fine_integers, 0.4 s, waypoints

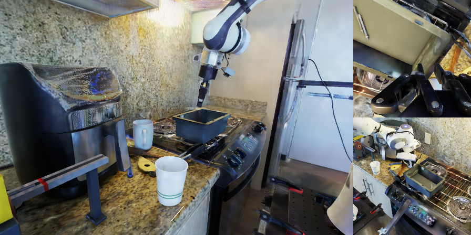R 537 -159 187, 19 4 -98, -38 93 -3, 23. Camera 205 535 319, 53 -81 -25, -83 -55 3
53654,-15891,18681,-5709,28949,33,2302

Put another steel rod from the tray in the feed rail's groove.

56637,-33664,17447,-7530,27796,204,2346
